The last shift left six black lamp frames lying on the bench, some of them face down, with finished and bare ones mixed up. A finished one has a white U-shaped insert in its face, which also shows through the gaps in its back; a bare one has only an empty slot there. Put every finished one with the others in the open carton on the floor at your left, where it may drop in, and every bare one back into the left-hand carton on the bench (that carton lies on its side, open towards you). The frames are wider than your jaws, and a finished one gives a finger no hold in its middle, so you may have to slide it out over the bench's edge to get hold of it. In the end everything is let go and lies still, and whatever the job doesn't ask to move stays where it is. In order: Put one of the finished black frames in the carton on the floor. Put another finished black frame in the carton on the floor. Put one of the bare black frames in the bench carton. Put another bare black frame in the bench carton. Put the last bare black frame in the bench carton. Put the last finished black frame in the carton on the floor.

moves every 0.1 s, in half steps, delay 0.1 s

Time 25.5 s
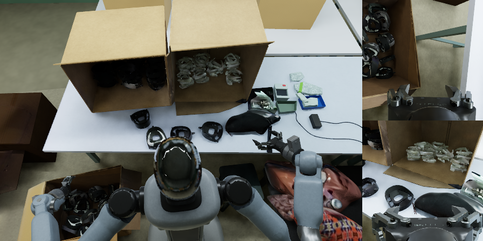C558 R595760390462558572588497548103e605736247 L337811343497582557496443582075e385720227

L500502496
L500502496
hold
L498500502498502502500e496498504
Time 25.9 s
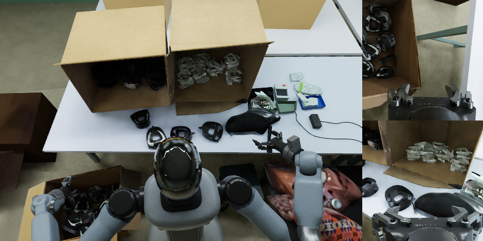C558 R595760390462558572588497548103e605736247 L337811342497583556496444582075e384720227

L495500512496508506500e485494513
L494498530493514512500e466488528
L493496546489520515500e451484543
L492496562487528521500e440480558
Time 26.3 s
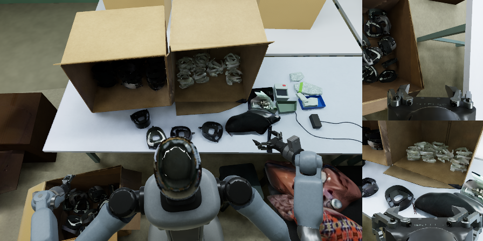C558 R595760390462558572588497548103e605736247 L336811347496585552507448585075e378718233

L493494578484532525500e431478576
L500494592484536527500e428478592
L511492611484540531500e427480608
L522494626486544533500e430484622
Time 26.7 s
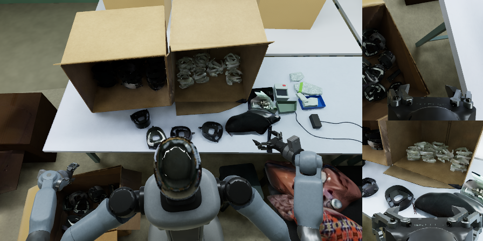C558 R595760390462558572588497548103e605736247 L336810362491589544534461586075e367714247

L541494641490546533500e438488634
L559496648492546532500e449494645
L584498658494548532500e460502654
L606498661498550530500e474510657
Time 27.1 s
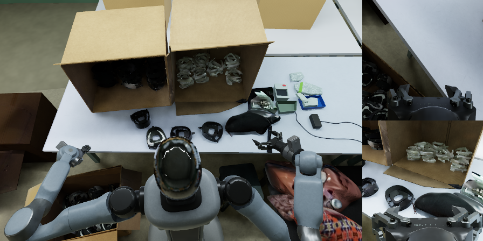C558 R595760390462558572588497548103e605736247 L347809396482589542571482568075e355713279

L633502656502550526500e490520656
L647500647507546524500e505524653
L666498639509544521500e517530647
L679498623511542515500e530536636
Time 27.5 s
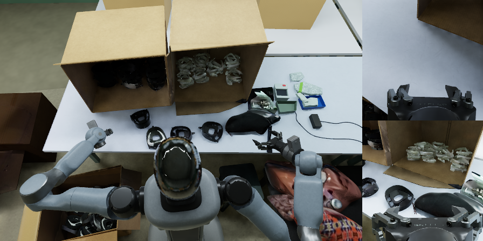C558 R595760390462558572588497548103e605736247 L377809427482584552592496539075e354717309

L682498603511538511500e539538623
L677498583511534509500e543538609
L668494569514530505500e546536593
L647492549512524503500e543532575
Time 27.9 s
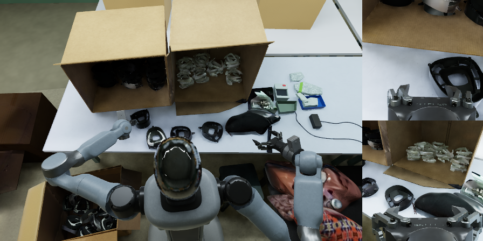C558 R595760390462558572588497548103e605736247 L413808445491577563599500515075e362724332

L622492536508518500500e538526558
L593492524506514500500e529520542
L551494513504508500500e517512523
L520498505e505504508
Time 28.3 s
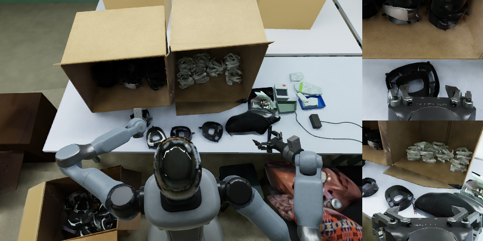C558 R595760390462558572588497548103e605736247 L432807450497574567600500504075e368729342

L506498504
L504498502
L504498502
L504498502
L504498502
L504498500
hold
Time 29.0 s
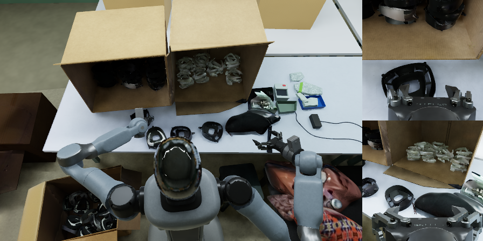C558 R595760390462558572588497548103e605736247 L433807450497574567600500504075e369729343

hold
L502516506502500500493
L501532512502500500493
L498542508498498500495e513486521
L494526504e509470521
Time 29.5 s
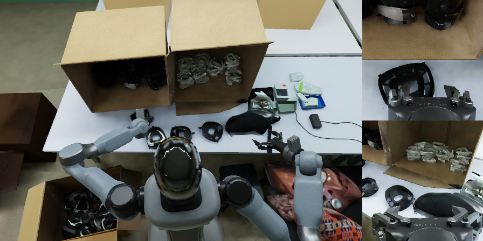C558 R595760390462558572588497548103e605736247 L433810452497574568600500504069e370730344

L495510512
L497512512
L497516510
L496518506e511470521
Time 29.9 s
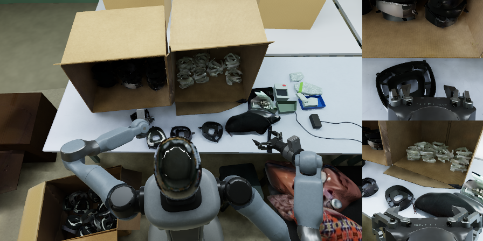C558 R595760390462558572588497548103e605736247 L433814454497574568600500505069e372726348

L498518506e512462525
L495508512
L495510510
L496508506
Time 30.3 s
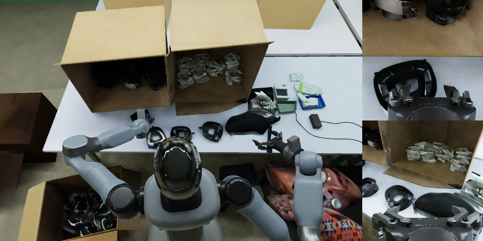C558 R595760390462558572588497548103e605736247 L433816455497574567600500505069e373722351

L498506502e507480512
L498504500e507480510
hold
hold
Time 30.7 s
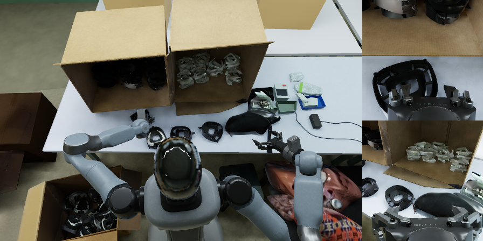C558 R595760390462558572588497548103e605736247 L433817455497574567600500505069e374721352

hold
hold
hold
L498502498500500500460
L500500500500500500460
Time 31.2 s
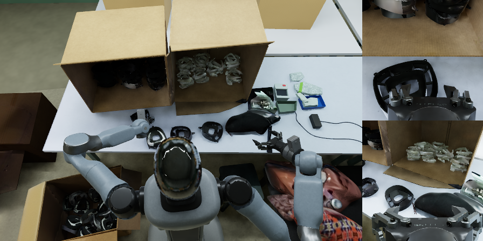C558 R595760390462558572588497548103e605736247 L433817455497574567600500505060e374721352

L500500500500500500465
L500500498500500500482
L500500500500500500482
L500500500500500500482
